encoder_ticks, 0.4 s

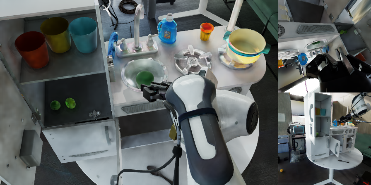R joints 9 -11 -40 -121 65 139 -71, 600 -247 535, 83 28 -49, -11 93 36, 40. Camera 151 -1 1200, 54 -25 -81, -44 -90 -1
2152,1927,1597,667,2789,3630,1238,40

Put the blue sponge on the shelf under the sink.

2143,2144,1590,879,2842,3500,1361,40
